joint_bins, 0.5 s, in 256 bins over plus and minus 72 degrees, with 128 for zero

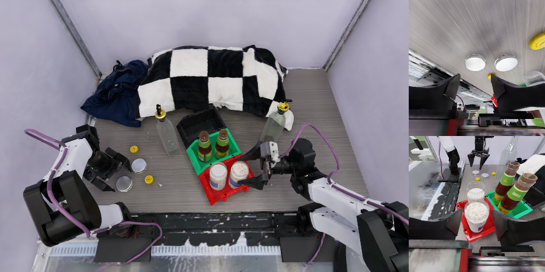R joints 17 60 10 34 -71 -16, 161 -89 133, 2 100 -9, 100 -2 1, 74. L joints 22 77 43 -57 0 -36, 163 347 54, -1 -1 -100, 84 -54 0, 81. Camera -114 15 854, 49 2 -87, -1 -100 -3

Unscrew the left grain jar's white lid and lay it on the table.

122 113 159 81 123 123 206 128 126 139 118 128 127 227
